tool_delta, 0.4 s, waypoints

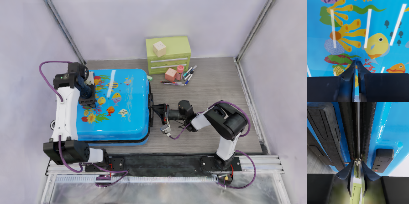R -30 834 433, -98 15 11, -14 -99 4, 12. L -321 713 397, -2 96 29, 100 -1 10, 0. Camera 951, -3 87 50, 100 4 0

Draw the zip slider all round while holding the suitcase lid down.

R589497490500502501488 L492499512502492500500
